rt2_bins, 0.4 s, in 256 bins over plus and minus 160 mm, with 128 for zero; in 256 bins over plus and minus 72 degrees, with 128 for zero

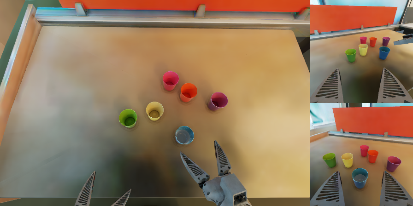R 657 -163 183, 83 26 -50, 30 -95 0, 119. L 547 136 183, 79 -35 -50, -40 -92 0, 119. Base. Camera 596 11 803, 36 -3 -93, 0 -100 3

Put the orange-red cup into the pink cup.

0 128 128 128 128 128 128 2 128 128 128 128 128 128 3 144 127 128
